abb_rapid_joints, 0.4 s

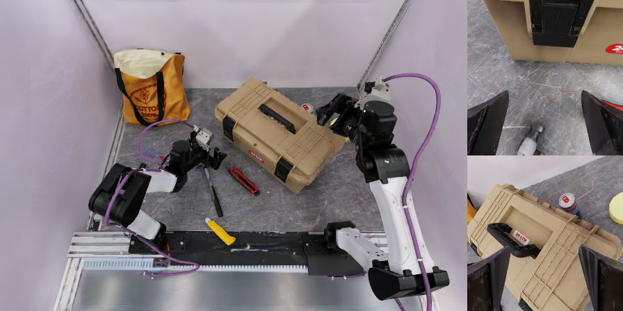R joints 6 55 70 -34 3 26, 306 -255 354, 95 8 -32, -6 -92 -40, 82. L joints -22 89 25 47 18 3, 344 109 93, 73 -63 -28, -64 -77 5, 82. Camera -166 9 954, 49 3 -87, 1 -100 -3
T_ROB_R: MoveAbsJ [6.2,55.0,70.4,-34.2,3.1,25.6], vmax, fine, tool0;
T_ROB_R: g_MoveTo 82.0;
T_ROB_L: MoveAbsJ [-22.2,88.8,25.1,46.5,18.0,3.3], vmax, fine, tool0;
T_ROB_L: g_MoveTo 82.0;

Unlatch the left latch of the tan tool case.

T_ROB_L: MoveAbsJ [-23.8,93.7,29.1,52.1,18.1,4.0], vmax, fine, tool0;
